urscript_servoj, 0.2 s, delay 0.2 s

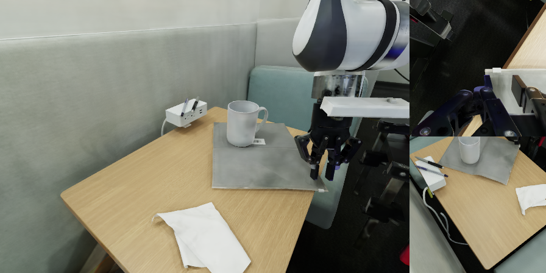R joints -1 26 10 -152 68 168 1, 297 57 39, -15 27 -95, 88 47 0, 30. Camera 350 491 353, 44 -73 -52, -86 -51 0
servoj([-0.0117, 0.4625, 0.1732, -2.6607, 1.1891, 2.9350, 0.0237])
rq_move(167)

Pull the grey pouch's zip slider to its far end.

servoj([-0.0289, 0.5068, 0.1967, -2.6372, 1.2517, 2.9592, -0.0404])
rq_move(168)
